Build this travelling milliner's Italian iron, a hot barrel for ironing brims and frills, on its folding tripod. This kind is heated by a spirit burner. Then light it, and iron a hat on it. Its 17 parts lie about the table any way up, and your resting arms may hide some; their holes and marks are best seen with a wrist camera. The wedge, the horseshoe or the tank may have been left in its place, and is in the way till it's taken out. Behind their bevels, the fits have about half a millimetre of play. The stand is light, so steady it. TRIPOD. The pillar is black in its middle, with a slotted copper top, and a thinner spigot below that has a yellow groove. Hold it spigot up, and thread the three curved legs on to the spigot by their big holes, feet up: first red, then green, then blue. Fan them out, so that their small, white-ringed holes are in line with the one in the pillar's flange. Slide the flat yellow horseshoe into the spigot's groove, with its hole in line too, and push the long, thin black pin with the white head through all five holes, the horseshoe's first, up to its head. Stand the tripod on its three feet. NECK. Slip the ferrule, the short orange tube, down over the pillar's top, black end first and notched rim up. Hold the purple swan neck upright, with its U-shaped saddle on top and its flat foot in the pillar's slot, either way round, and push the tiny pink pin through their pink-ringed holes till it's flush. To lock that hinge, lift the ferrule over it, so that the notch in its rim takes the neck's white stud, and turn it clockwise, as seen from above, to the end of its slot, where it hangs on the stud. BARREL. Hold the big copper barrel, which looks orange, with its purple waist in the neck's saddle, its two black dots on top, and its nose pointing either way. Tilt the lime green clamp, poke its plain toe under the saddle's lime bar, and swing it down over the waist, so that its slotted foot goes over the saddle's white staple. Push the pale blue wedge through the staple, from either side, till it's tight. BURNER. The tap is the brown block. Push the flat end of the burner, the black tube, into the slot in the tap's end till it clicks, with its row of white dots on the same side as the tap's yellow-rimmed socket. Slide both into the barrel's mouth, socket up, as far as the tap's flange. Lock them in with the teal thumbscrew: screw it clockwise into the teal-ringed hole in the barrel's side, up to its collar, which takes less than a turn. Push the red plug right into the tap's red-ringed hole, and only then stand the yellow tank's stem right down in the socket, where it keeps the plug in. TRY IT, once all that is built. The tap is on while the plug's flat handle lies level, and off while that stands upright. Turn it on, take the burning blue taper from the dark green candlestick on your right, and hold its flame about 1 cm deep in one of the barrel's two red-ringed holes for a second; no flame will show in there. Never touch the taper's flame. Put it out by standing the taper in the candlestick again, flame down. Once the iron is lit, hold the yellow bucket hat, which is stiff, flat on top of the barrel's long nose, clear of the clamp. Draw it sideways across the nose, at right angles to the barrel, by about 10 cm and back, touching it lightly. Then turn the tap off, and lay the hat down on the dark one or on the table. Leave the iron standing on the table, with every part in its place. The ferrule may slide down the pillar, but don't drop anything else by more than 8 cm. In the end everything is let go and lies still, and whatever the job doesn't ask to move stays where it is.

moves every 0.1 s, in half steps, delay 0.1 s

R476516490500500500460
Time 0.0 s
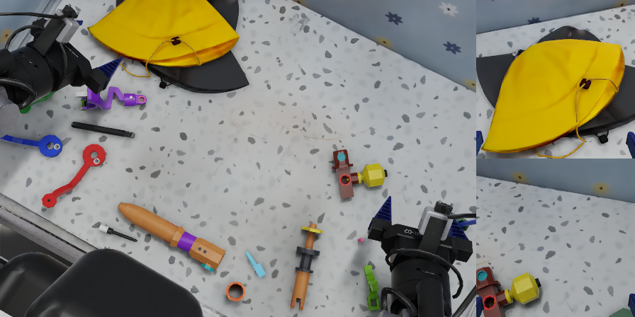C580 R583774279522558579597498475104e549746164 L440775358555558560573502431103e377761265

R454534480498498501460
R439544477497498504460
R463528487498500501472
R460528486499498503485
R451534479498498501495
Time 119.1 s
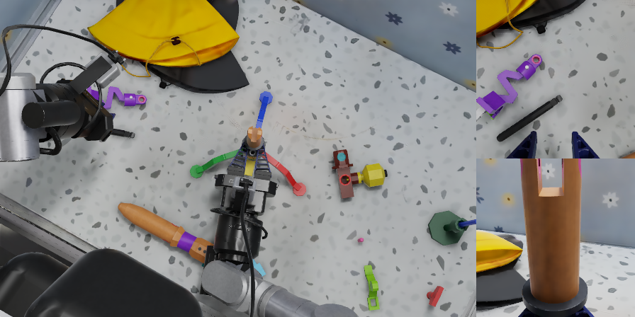C580 R512804317516500599599499484022e539756219 L444775324529591530571501429027e361711296

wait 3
R499502498500500500525
R499502498500500500525
R500502500500500500520
hold
hold
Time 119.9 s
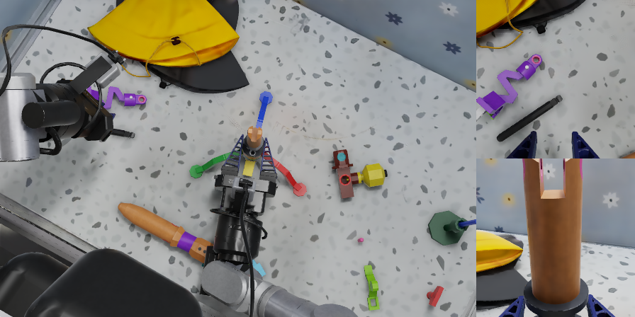C580 R512804317515500599599499485045e539756218 L444775324529591530571501429027e361712297

hold
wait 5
R495500471 L525490495494492494523
R492502440 L550478488490484490523
R488506426 L563474485487482489512
R492502454 L541484491492490493500
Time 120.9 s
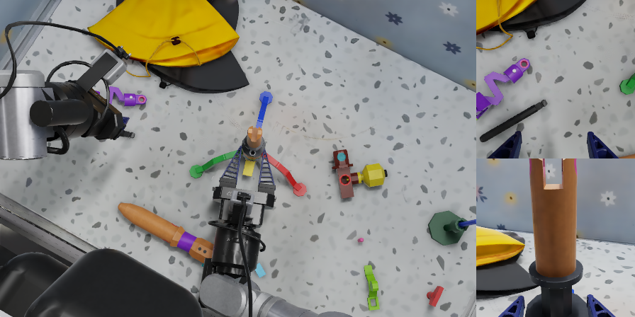C580 R510804310515499599599499485046e540757214 L450772322531591528576494436049e366715300

R494498453497498502519e514504455 L544488489493492495500
R496490440496498500519e523502443 L559490483490486494500
R494494428494498501510 L572486480488486491500
R493492456 L544490489493492495500
R495494455496496500500 L544498489495496498500
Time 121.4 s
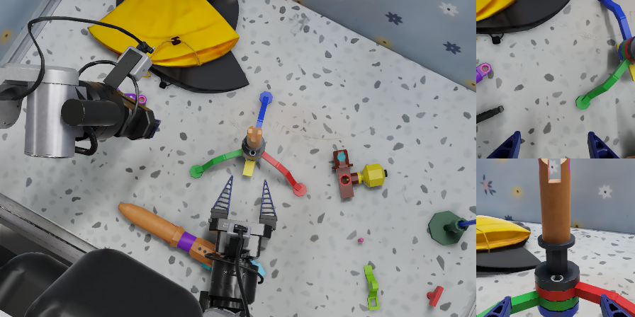C580 R508803295514502599599500486064e545757203 L464768319534591525582484446049e381721308

R496486440496494500500 L560502484494492501500e566492527
R496488429493494499500e526486432 L572500480494492501500e577484530
R495492455496496500500e513492442 L546500488
R500500454494496501500 L544508489501496502500
R496498440493494499500 L558512485502494503500
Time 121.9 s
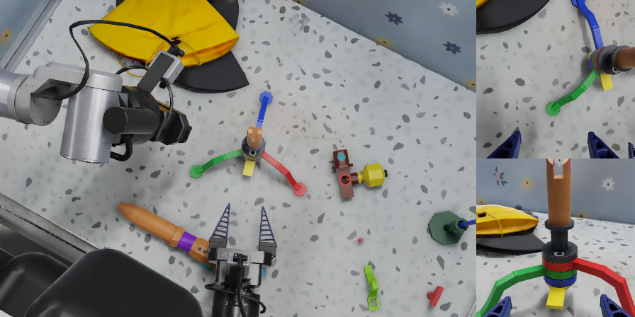C580 R507801281509506599600499491064e549754192 L477768316532592524586482452049e396720313

R494504428491492500500 L571514479502496503500e585484512
R495502455496496500500e505488449 L542510490e550468511
R499506453496496500500e500488443 L541514491507498505500
R498510439493496499500 L555524487511496508500
R497516430491494500500 L566528479511498508500
